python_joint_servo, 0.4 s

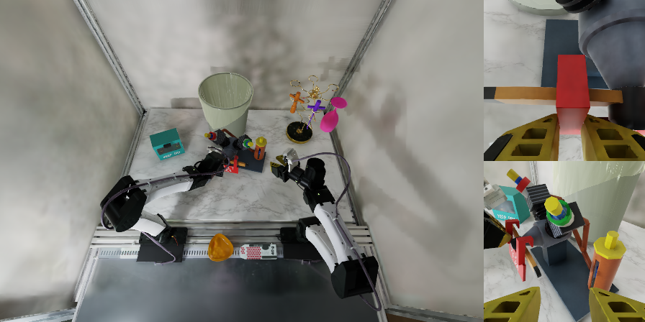R joints 10 41 26 -3 -34 -11, 260 -168 225, 69 67 -26, 70 -72 0, 33. L joints -44 83 45 -7 -23 -24, 313 81 115, 72 -18 -67, -21 -98 3, 14. Camera -172 -11 952, 51 -2 -86, 0 -100 2
right.servo_j([0.180, 0.712, 0.449, -0.054, -0.595, -0.194])
right.gripper.move(0.033)
left.servo_j([-0.768, 1.457, 0.783, -0.128, -0.410, -0.419])
left.gripper.move(0.014)

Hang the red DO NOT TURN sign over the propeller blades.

right.gripper.move(0.034)
left.servo_j([-0.774, 1.453, 0.743, -0.057, -0.423, -0.410])
left.gripper.move(0.000)
